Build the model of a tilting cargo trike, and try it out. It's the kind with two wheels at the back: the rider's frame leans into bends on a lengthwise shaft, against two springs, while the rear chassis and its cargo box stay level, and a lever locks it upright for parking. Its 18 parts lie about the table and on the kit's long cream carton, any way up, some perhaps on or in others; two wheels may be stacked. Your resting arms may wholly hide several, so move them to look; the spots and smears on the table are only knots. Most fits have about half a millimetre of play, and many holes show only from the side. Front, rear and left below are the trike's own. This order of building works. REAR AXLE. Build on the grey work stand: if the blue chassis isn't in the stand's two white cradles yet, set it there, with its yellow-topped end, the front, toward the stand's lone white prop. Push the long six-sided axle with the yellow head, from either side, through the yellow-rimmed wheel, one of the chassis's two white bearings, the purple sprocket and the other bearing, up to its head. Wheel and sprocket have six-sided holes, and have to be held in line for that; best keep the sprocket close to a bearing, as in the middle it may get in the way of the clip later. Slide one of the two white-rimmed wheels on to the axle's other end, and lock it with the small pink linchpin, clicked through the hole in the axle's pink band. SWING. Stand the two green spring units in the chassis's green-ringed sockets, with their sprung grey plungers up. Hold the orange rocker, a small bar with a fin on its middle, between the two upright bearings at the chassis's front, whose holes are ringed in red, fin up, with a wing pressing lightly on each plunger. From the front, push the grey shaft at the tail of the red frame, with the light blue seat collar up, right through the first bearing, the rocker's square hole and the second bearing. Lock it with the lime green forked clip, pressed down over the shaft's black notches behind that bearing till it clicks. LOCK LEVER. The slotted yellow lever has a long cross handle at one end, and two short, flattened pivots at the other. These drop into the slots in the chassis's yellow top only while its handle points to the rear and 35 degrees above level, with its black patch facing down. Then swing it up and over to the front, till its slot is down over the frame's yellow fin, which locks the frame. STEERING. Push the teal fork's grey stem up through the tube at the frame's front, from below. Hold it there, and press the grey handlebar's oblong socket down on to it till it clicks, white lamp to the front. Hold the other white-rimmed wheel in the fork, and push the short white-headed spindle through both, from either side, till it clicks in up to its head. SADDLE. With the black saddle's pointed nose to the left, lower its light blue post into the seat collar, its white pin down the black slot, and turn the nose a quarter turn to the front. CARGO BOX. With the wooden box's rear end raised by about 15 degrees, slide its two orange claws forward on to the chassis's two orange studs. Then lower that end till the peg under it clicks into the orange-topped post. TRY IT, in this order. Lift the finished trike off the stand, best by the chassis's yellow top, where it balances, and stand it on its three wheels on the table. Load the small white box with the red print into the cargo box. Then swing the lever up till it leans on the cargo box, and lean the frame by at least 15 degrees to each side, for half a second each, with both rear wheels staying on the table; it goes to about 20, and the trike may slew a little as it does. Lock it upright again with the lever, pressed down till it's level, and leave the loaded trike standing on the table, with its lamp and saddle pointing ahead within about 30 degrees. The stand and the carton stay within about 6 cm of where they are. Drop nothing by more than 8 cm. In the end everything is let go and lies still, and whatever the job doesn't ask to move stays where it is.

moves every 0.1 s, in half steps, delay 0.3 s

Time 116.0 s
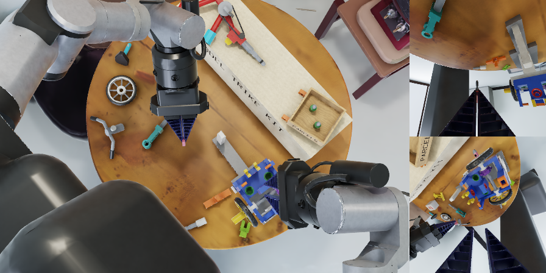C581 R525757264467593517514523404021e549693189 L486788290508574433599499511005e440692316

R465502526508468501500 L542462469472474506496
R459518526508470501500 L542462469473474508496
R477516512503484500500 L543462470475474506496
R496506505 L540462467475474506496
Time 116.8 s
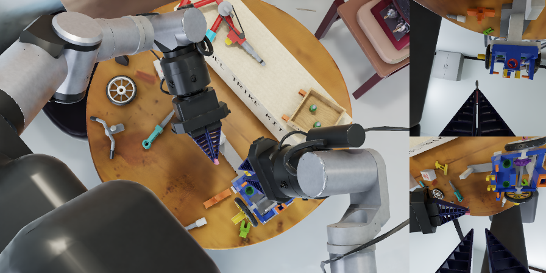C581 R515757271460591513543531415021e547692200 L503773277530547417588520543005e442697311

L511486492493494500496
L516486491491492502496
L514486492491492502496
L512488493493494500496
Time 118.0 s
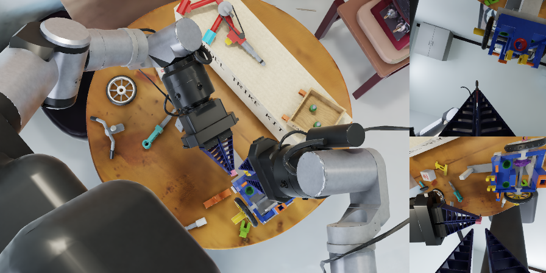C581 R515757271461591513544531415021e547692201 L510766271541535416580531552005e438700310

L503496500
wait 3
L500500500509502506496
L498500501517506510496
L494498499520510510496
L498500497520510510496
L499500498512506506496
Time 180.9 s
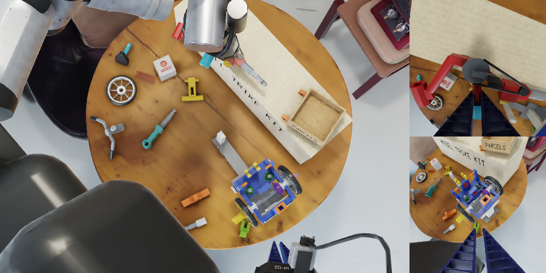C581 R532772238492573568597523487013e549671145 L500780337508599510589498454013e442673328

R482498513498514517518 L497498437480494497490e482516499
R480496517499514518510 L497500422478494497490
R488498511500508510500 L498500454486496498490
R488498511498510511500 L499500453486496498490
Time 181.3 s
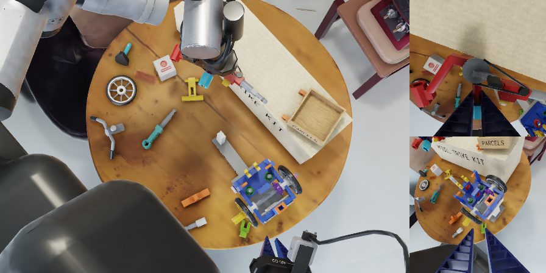C581 R530772240491573568593530479025e548673146 L499780328509600499590492457013e440674328

R482498513498514517500 L500498440480494497490
R480496517499514518500 L498500424478494497490
R490496513500510510500 L499500456486496498490
R490496513499510508500 L499500453486498498490
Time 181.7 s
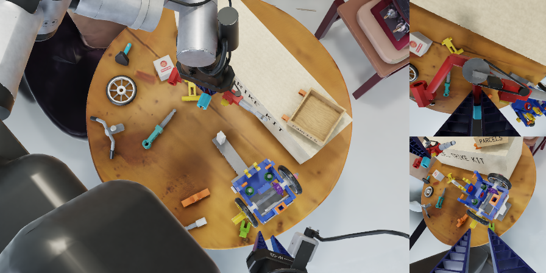C581 R526771242489573567586541470030e548674147 L498781313510598485592485463013e437677328

R482498513498514514500 L500498437480494497490
R480496517499514518500 L497500422478494497490
R487498510498510511500 L500500450485496496490
R490498510498510511500 L500500450483496498490e487524490
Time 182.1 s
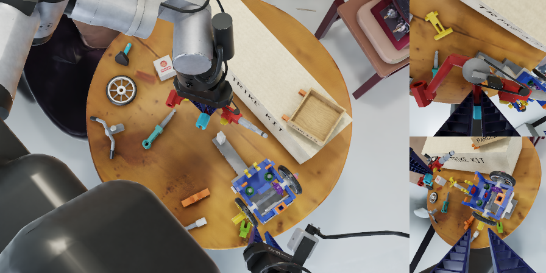C581 R524771244489573568580547463030e548676148 L497781304512596475592480467013e435679327

R482498513499514516500 L501498434480494497490
R482498519499516518500 L497500422478494497490
R490500510498510511500 L500498450486498498490
R492500509497508510500 L500500450484496499490
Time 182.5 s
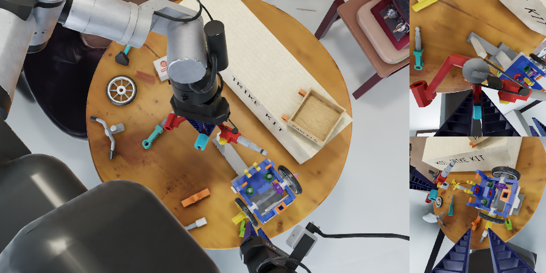C581 R521770247487572568570555455030e547679148 L496781290515591462593474475013e432683325

R487500512498514514500 L501498434480494497490
R482498516498516517500 L496500425478494497490
R489500508498510511500 L500498450485496496490
R490498510500510510500 L500498450484496499490
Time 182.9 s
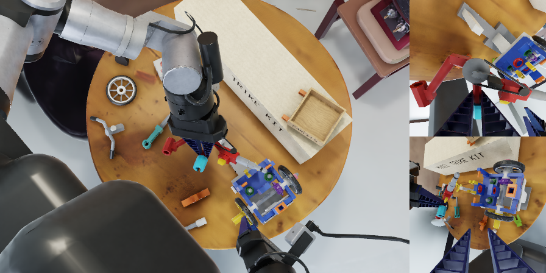C581 R518770249486572568562560449030e546681149 L496781280517586453594471480013e430687323

R486498511499514516500 L500498437480496497490
R484500512498514517500 L499500433480494497490
R490500510498510511500 L498500454486494498490
R484502515496514515500 L502498479492498499490e492516486
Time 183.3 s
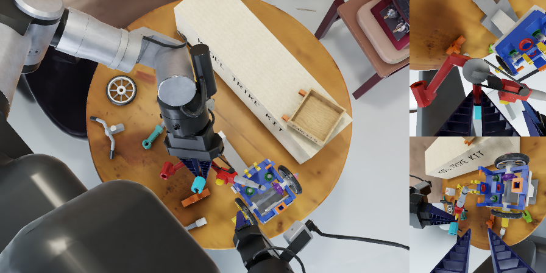C581 R515770251485571568549566442030e544684149 L495781266520578441594467488013e427691320

R477502520495520524500 L505498494e496510491
R484500515498514517500 L507498500
R491506512499508508500e481522502
R491510514499508506500e480524503
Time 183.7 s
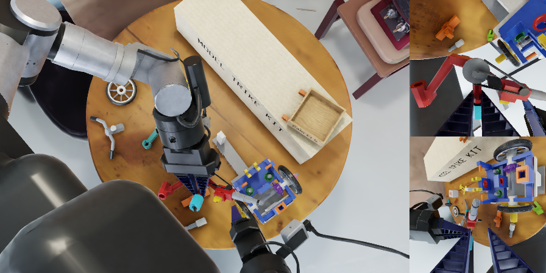C581 R511770254483571569533570436030e541687150 L494781261522574436594466492013e425695317

R491510514499508506500
R494508512499504506500
R496508508498504504500
R494506509500504503500
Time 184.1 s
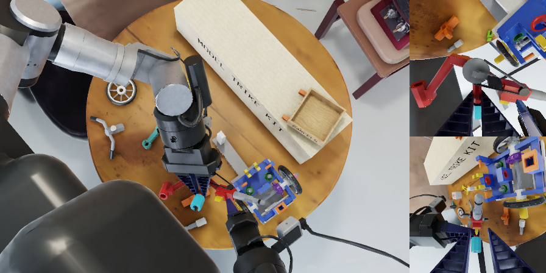C581 R509771257483570569526571434030e538691151 L494781260522574436594466492013e425695317

R494506509501504504500
R496506508
R496504508498502504500
R496502505
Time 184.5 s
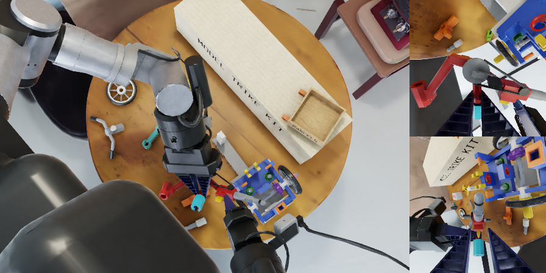C581 R508772258483570569523571433030e537693152 L495781260522574436594466492013e425695317

hold
hold
hold
hold
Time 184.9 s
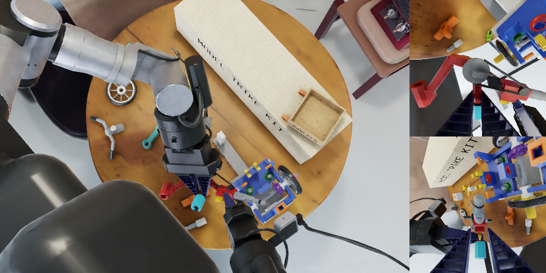C581 R508773259483570569521571433030e537695153 L495781260522574436594466492013e426695317

R496508508
R495516514
R496516515502500499500
R497512512
R497508510
R498508507
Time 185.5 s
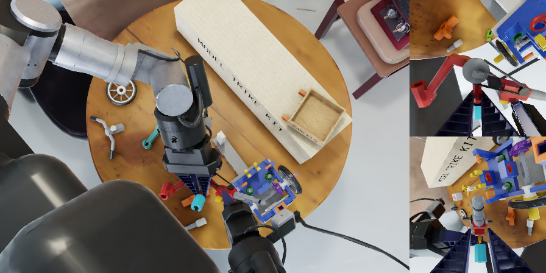C581 R507776261483570569520571433030e536696155 L495781260522574436594466492013e426695317

R500506507
R499506508
R499508508
R498506507
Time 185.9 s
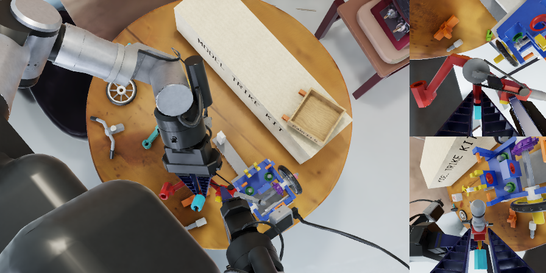C581 R506777263483570569520571433030e535698157 L495781260522574436594466492013e426695317

R500502503502500499469
R500500503502500499469
R502502499500500500478
R502502499499500498478
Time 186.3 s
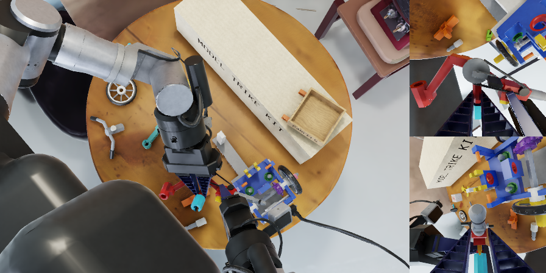C581 R506778264483570569520571433026e535699158 L495781260522574436594466492013e426695317

R502502499499500498478
hold
hold
hold
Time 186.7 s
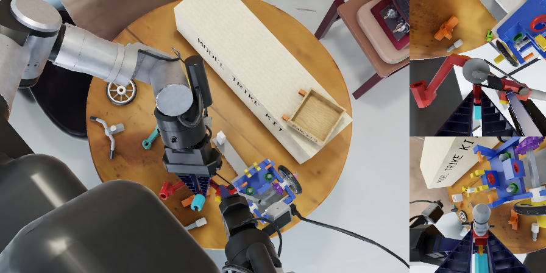C581 R506778264483570570521572433023e534699158 L495781260522574436594466492013e426695317

hold
R502500499500500500514
R502500499500500500510
R500500500500500500508
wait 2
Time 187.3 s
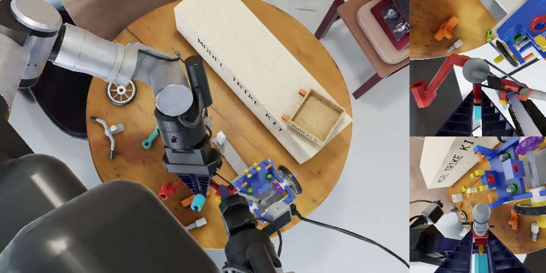C581 R506778264483570569521571433032e534699158 L495781260522574436594466493013e426695317

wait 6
R500500500
R502500499500500500468
R502500499500500500468
R502500499500500500478
R502500499500500500478
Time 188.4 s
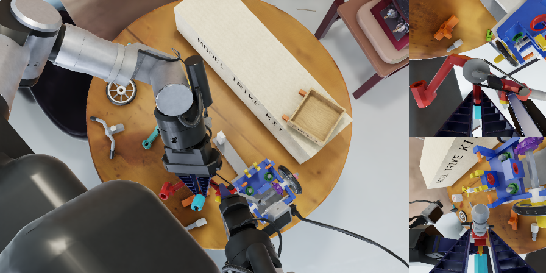C581 R506778264483570570521572433027e534699158 L495781260522574436594466493013e426695317

R502500499500500500478
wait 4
R500502500500500500514
R500502500500500500510
R500500500500500500508
hold
hold
